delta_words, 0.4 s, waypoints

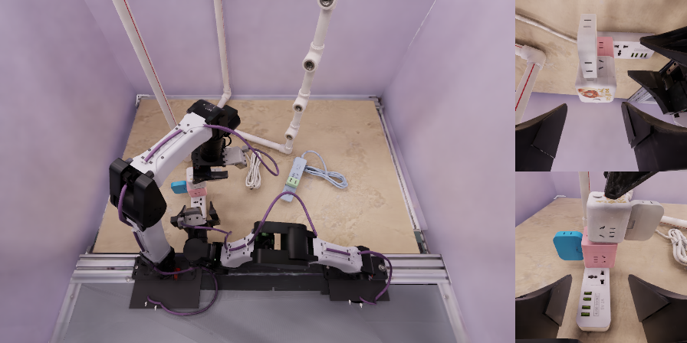R -199 780 296, -18 0 98, 98 0 18, 83. L -191 684 382, -23 97 -3, 17 1 -99, 81. Camera 855, 0 88 48, 100 0 0

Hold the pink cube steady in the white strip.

done
